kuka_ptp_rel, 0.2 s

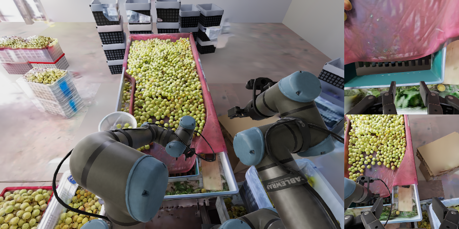R joints -73 -54 -111 -77 84 16, 377 -304 583, 49 2 -87, -1 -100 -3, 88. L joints -115 -109 -114 -52 91 -24, 403 -83 190, -4 3 -100, -2 -100 -3, 47. Camera -81 -9 1083, 68 -2 -73, 0 -100 2

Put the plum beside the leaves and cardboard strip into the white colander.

L: PTP_REL {A1 -5.35, A2 -1.91, A3 1.58, A4 -0.45, A5 -1.48, A6 -3.52}
L: GRIP(46.6)
